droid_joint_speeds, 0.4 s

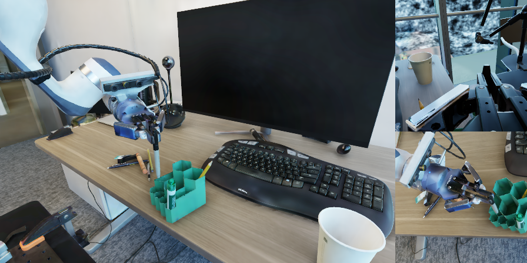R joints 37 50 -14 -90 -44 74 -34, 518 17 204, -29 -95 -13, -96 29 -3, 12. Camera 258 -332 388, 70 60 -38, 64 -77 -4

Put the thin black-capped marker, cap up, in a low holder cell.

[-0.03, 0.12, -0.06, 0.08, 0.08, -0.08, 0.17, 0.99]
